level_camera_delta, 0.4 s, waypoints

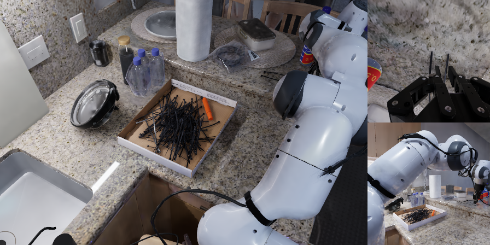R 478 720 939, -16 96 21, -44 12 -89, 20. Camera 871, 0 71 70, 100 0 0

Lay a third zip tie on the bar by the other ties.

R390470490494522500499
